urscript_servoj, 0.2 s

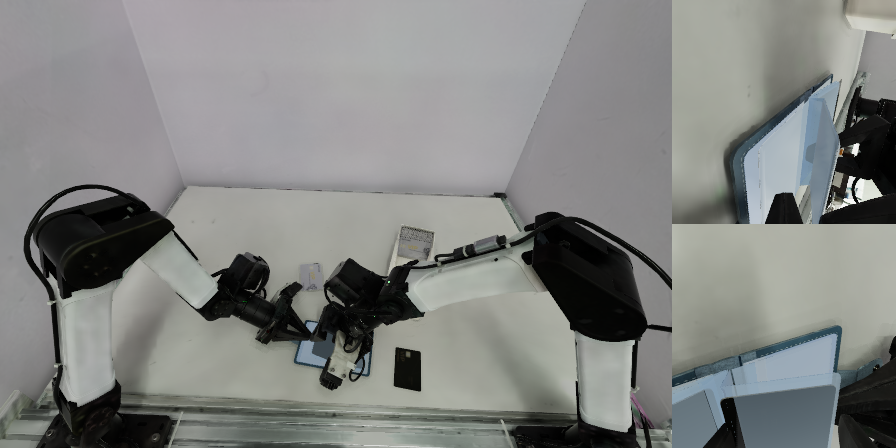R joints 65 116 71 -16 -7 -102, 181 32 31, 9 49 -87, 17 85 50, 56. L joints -36 112 37 26 52 -50, 205 83 20, -15 -86 -48, -5 -48 88, 0. Camera -183 19 664, 76 0 -65, 2 -100 2
servoj([1.1304, 2.0183, 1.2319, -0.2826, -0.1249, -1.7853]) # right
rq_move(103) # right
servoj([-0.6320, 1.9602, 0.6393, 0.4538, 0.8997, -0.8680]) # left
rq_move(255) # left

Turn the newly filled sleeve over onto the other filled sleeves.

servoj([1.1237, 2.0093, 1.2246, -0.2378, -0.1530, -1.7870]) # right
rq_move(116) # right
servoj([-0.6661, 1.9873, 0.6593, 0.5206, 0.8613, -0.9163]) # left
